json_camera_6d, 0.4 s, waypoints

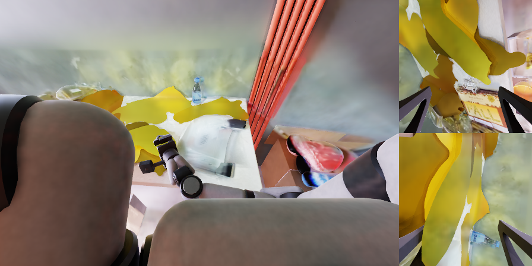R -154 51 591, -50 -35 79, -19 -85 -50, 83. L -475 49 436, 23 17 96, -33 94 -9, 88. Base. Camera 537, -1 -68 -73
{"right": {"position": [-0.154, 0.051, 0.591], "rotation": [-0.842, 0.401, -0.360, -0.191, -0.847, -0.496], "gripper": 0.083}, "left": {"position": [-0.475, 0.049, 0.436], "rotation": [0.913, 0.299, -0.277, -0.333, 0.939, -0.086], "gripper": 0.088}, "base": [0.000, 0.000, 0.000]}

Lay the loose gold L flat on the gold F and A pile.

{"right": {"position": [-0.133, 0.081, 0.561], "rotation": [-0.837, 0.399, -0.374, -0.214, -0.869, -0.447], "gripper": 0.090}, "left": {"position": [-0.475, 0.049, 0.436], "rotation": [0.913, 0.298, -0.278, -0.333, 0.939, -0.087], "gripper": 0.090}, "base": [0.000, 0.000, 0.001]}
